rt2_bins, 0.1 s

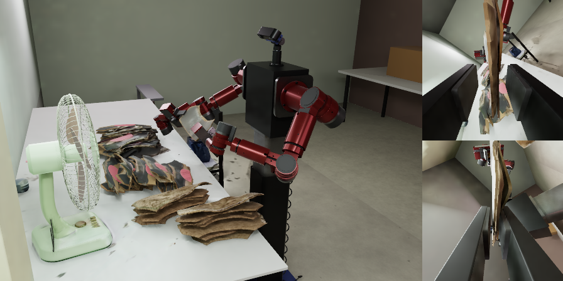R 398 -227 350, -33 90 29, -67 -1 -74, 9. L 414 101 347, -11 -99 -10, -63 15 -77, 32. Camera 944 1679 924, -32 -88 -34, -94 34 0

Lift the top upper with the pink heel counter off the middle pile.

0 128 128 128 128 128 128 255 127 125 127 128 128 127 189
